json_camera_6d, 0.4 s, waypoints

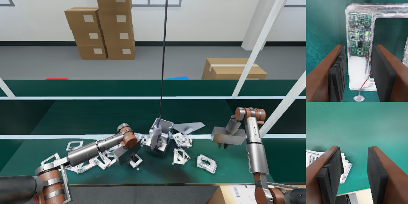R 398 250 836, 7 70 71, 98 8 -18, 23. L -135 340 857, 0 76 65, 70 -47 54, 24. Base. Camera 865, 0 -75 -66
{"right": {"position": [0.398, 0.250, 0.836], "rotation": [0.178, -0.710, 0.682, 0.981, 0.076, -0.177], "gripper": 0.023}, "left": {"position": [-0.135, 0.340, 0.857], "rotation": [-0.716, -0.452, 0.531, 0.698, -0.468, 0.542], "gripper": 0.024}, "base": [0.000, 0.000, 0.000]}

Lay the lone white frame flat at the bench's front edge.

{"right": {"position": [0.398, 0.249, 0.836], "rotation": [0.178, -0.710, 0.681, 0.981, 0.076, -0.177], "gripper": 0.023}, "left": {"position": [-0.150, 0.375, 0.823], "rotation": [-0.919, -0.248, 0.305, 0.393, -0.615, 0.684], "gripper": 0.020}, "base": [0.000, 0.000, -0.001]}
